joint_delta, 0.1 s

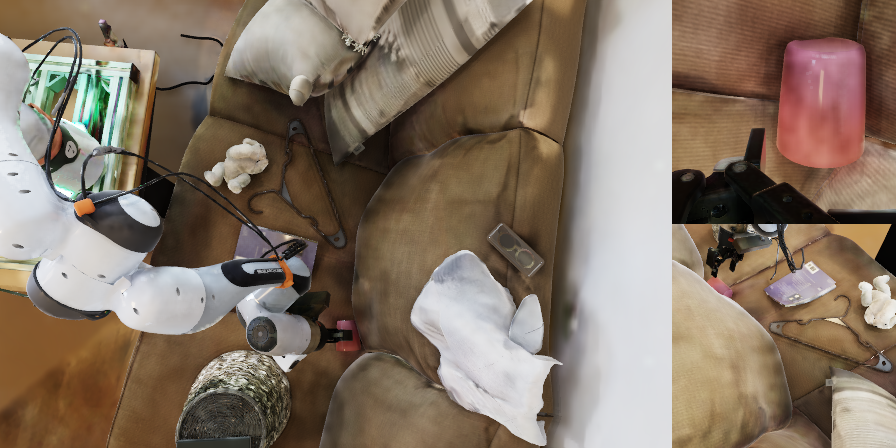R joints -44 83 16 -81 0 185 37, 620 -344 215, 44 -5 -90, 89 15 43, 78. Camera 612 -225 1406, -2 15 -99, 100 10 0

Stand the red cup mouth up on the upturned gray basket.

R511533498551501483503499
